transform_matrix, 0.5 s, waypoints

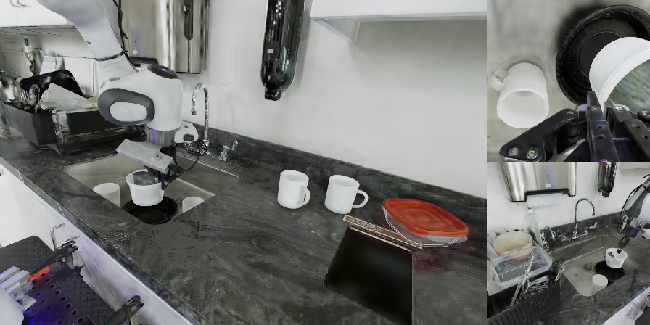R 448 84 9, 15 23 -96, -27 94 19, 5. Camera 16 -456 360, 80 48 -37, 54 -84 8
matrix: -0.953 -0.268 0.145 0.448 -0.230 0.945 0.234 0.084 -0.200 0.190 -0.961 0.009; gripper: 0.005

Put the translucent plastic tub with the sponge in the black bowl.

matrix: -0.926 -0.356 0.128 0.463 -0.323 0.920 0.220 0.101 -0.196 0.162 -0.967 -0.054; gripper: 0.000
